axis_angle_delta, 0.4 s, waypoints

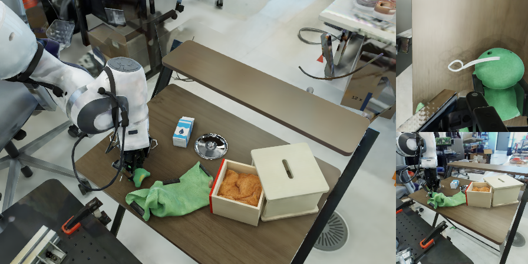R 485 155 18, -13 -4 -99, 96 24 -13, 32. Camera 224 -341 805, 47 46 -76, 70 -72 0

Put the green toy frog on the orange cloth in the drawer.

position: -0.3 0.0 0.3; rotation: 0.28 0.85 0.45 0.4; gripper: 0.0
